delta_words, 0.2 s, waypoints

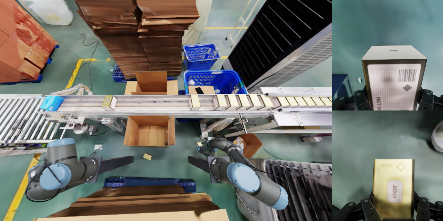R 533 1609 64, -31 94 11, 90 26 34, 68. L -912 1508 -180, 31 95 6, -3 -6 100, 78. Camera 779, -1 92 40, 100 1 0

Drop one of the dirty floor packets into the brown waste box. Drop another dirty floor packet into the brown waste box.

R right 0 tipaway 0 close 40 L left 18 up 90 away 13 tipaway 3 cw 8 tipright 4 close 40
